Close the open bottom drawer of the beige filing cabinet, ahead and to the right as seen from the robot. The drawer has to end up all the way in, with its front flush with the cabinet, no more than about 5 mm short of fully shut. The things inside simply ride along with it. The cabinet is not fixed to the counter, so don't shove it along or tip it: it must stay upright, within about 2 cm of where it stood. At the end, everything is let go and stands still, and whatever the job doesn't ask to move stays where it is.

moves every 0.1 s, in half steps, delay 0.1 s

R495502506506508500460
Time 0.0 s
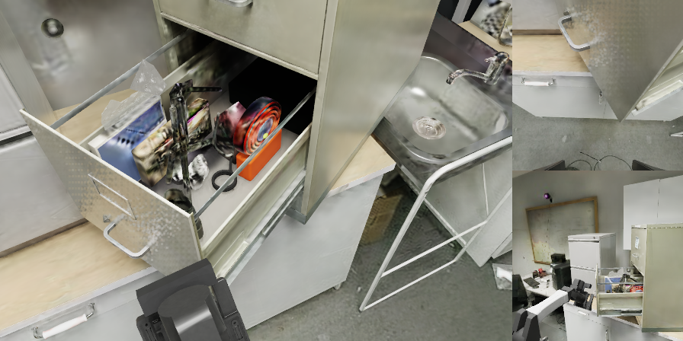C551 R476660302468567566589499545073

R491506511513514500460
R481514520521526502460
R477528528526534503462
R477540536528542502483
R479538548530548504500
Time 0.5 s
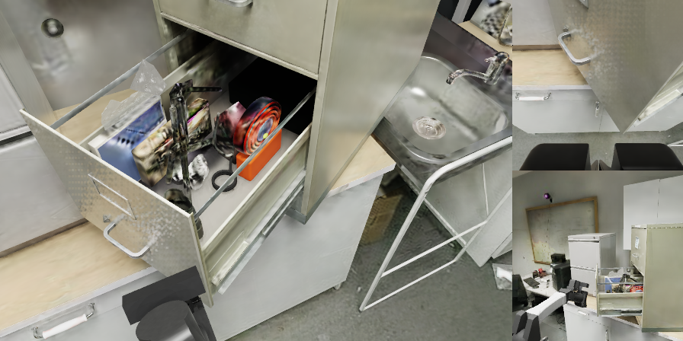C551 R472660304472559576593495537000

R479534556533552505500
R478538561535552504500
R480546560532552503500
R486546558532552503500
R490538559534552503500
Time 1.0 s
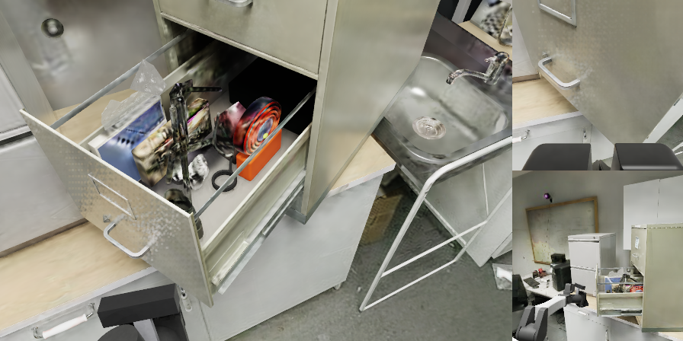C551 R464665314494539592599492509000

R494536558537552504500
R504534555537550504500
R513532550537548504500
R523526541532544503500
R526520532527538500500
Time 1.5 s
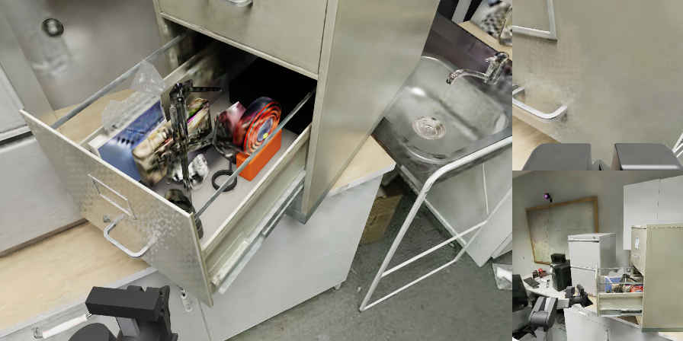C551 R462668325520517597598497481000

R528518525516526497500
R531520522507516496500
R533526521500510494500
R536532525497506490500
R535538527493504490500
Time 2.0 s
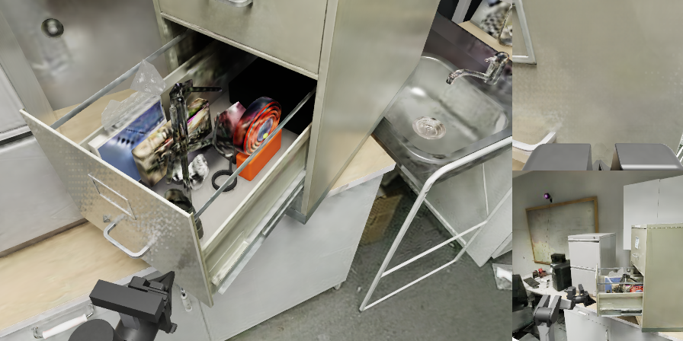C551 R464665329528508596596504472000

R531542528493502490500
R538542537493504490500
R545540545493504492500
R555540559493504492500
R559540568494504493500
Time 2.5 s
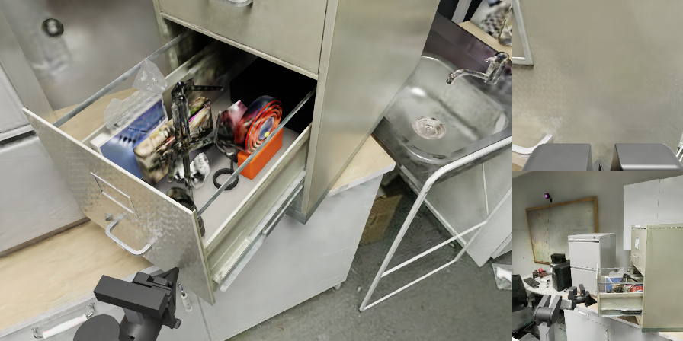C551 R466665332528508596596502472000

R570540584492504494500
R580540595491504492500
R567542580491504492500
R570542582491502492500
R570542582491502492500
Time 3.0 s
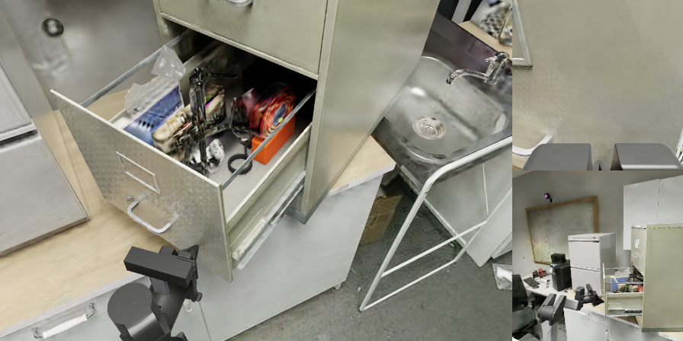C551 R474665343529507595596503471000

R573542587489500491500
R561542572489500491500
R564544577490500493500
R567544580490500493500
R571544587490500493500
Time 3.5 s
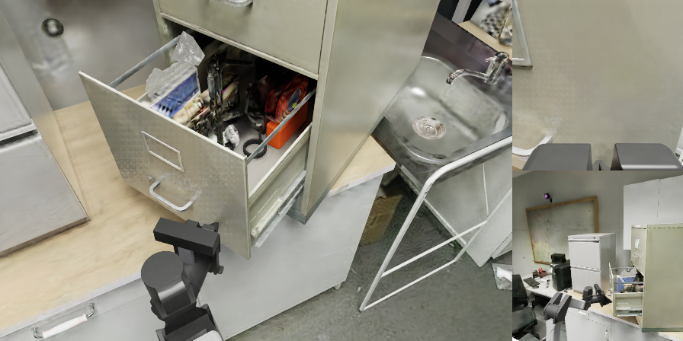C551 R482665354530507595595503470000

R561544572488498493500
R562544576488496493500
R565546579488496493500
R569546586488498493500
R558546571488496495500
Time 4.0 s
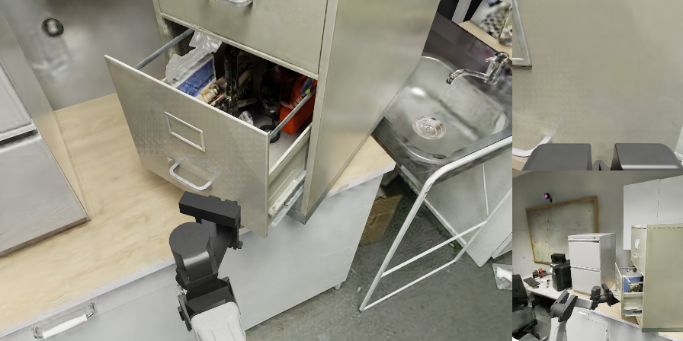C551 R492665367532507594595502467000

R561546574488494495500
R562548576488494495500
R566548583488496495500
R556548569488494495500
R559548572489492497500
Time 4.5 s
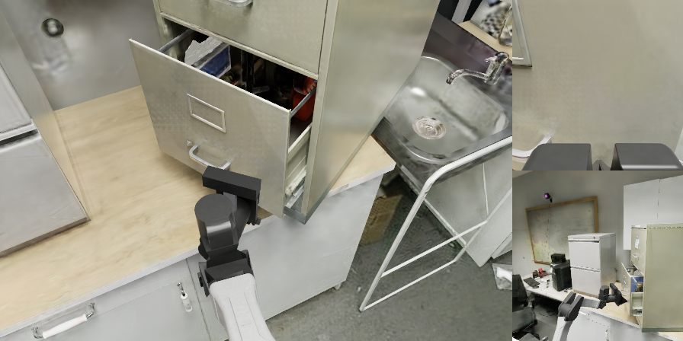C551 R501665380533507594594502467000

R556548571489492497500
R552550564489494497500
R550550563491494496500
R545550555491492496500
R536550544489494497500
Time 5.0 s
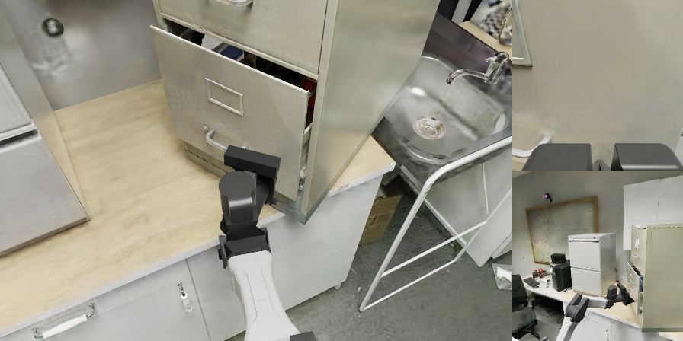C551 R508665390533507594594502467000

R529552535489494497500
R525552530489494497500
R525552528489494497500
R525552530489494497500
R526552532491494498500
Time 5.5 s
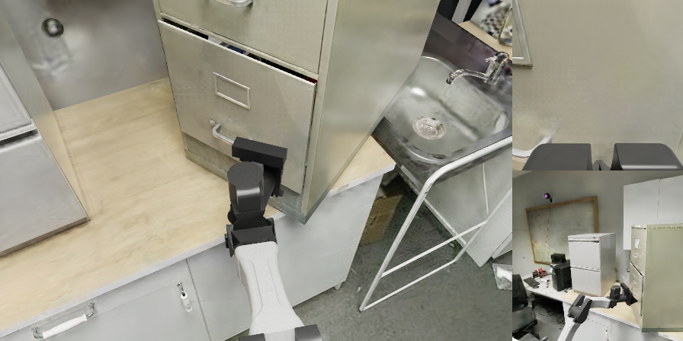C551 R510665393533508594594501467000

R528552531491494498500
R525552528491492498500
R525552528491492498500
R525552528491494498500
R522552527491494498500
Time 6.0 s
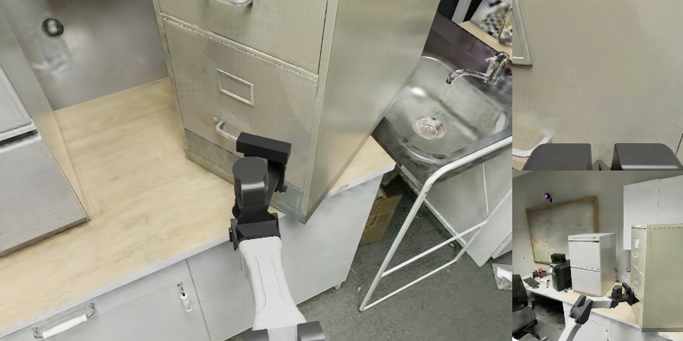C551 R512665395533508594594501467000

R522552527493494498500
R522552527496494499500
R522552527498494499500
R522552527498494499500
R522552525498494499500
R522552527498494499500
R522552527498494499500
R522552527498494499500
R511552509498494499500
R498552494498494499500
R490546457498494499500
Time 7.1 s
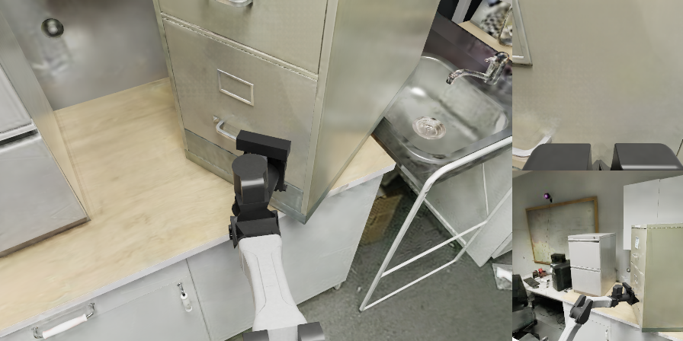C551 R512665395533509594594500467000

R479540421494494500500
R467514389494496500540
R458466379504496501540
R447440384513496500540
R451448389513498500540
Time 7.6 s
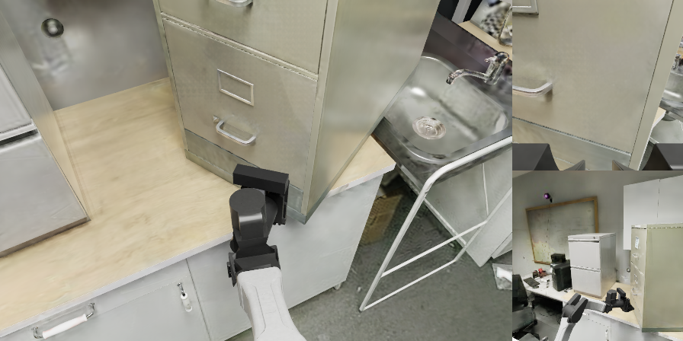C551 R509672378530515594595497470038

R469474407506502500527
R481502422500506500516
R496518449496506499500
R501526468494506500500
R503524482496504499500
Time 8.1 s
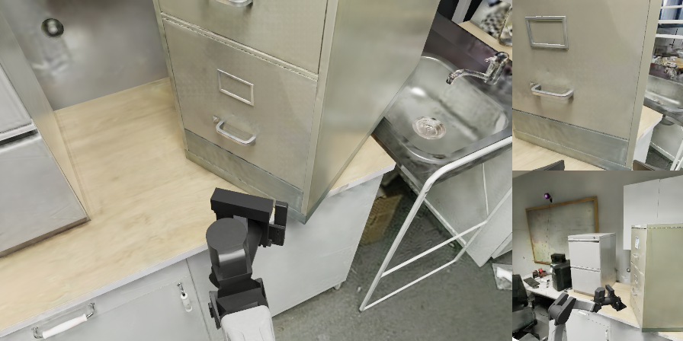C551 R502663363529509595596499471074

R502522485
R502524485
R502524485494502500500
R499520488
R498508492
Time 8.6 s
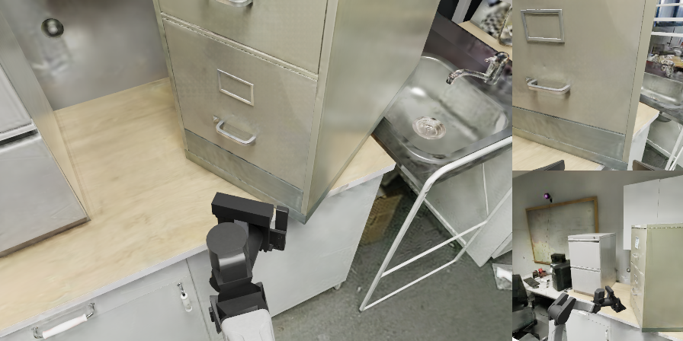C551 R503666362530510595595498470074

R497502497
R499504496
R501506498
R501508498
R500508500
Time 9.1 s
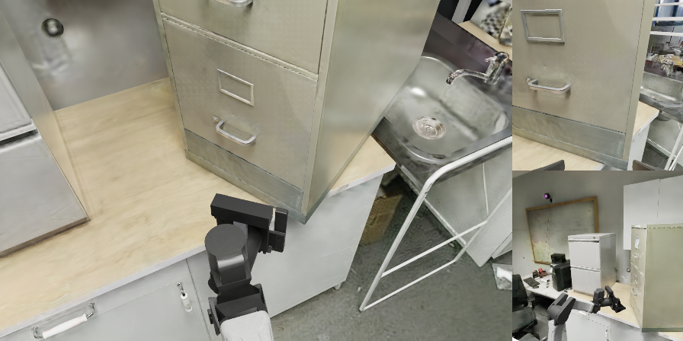C551 R503665362530510595595499470074

R500506500
R502506499
R500506500
R500504500
R500504500
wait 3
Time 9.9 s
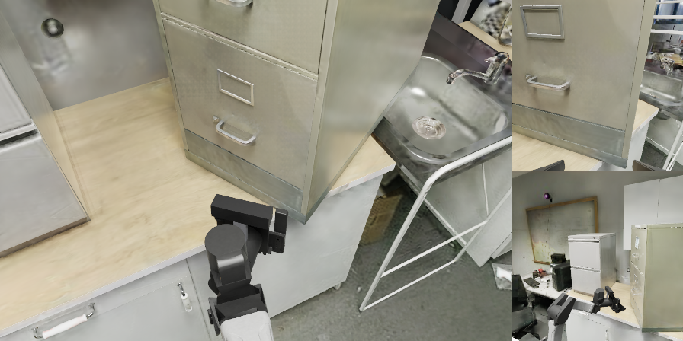C551 R503666361530511595595498470074

hold
hold
hold
hold
hold
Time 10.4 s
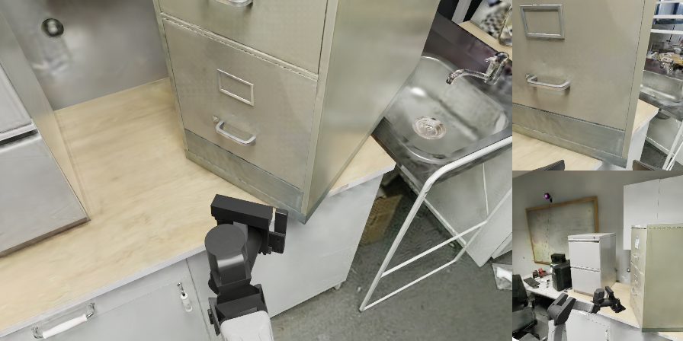C551 R503666361530511595595498470074

hold
hold
hold
hold
hold
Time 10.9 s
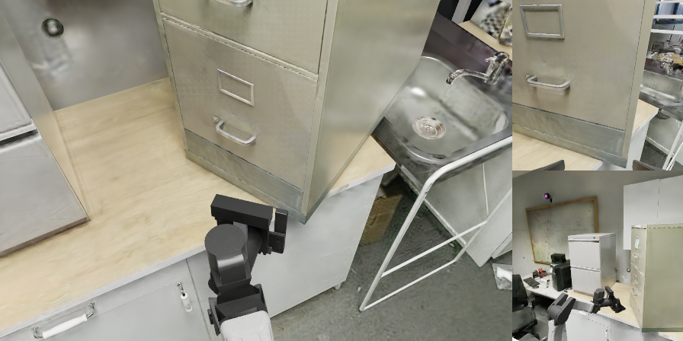C551 R503666361530511595595498470074

hold
